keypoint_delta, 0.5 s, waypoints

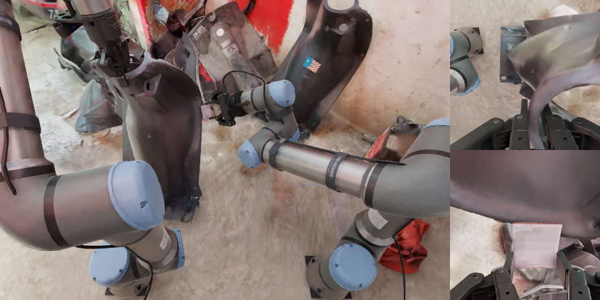R -37 671 636, -72 61 33, -28 -70 66, 49. L -256 449 530, 11 98 -16, 8 15 98, 17. Camera 980, 2 82 57, 100 -3 0

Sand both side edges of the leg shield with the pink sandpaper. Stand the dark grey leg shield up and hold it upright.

R501522479490489496502510489 L500500500499498484501503516
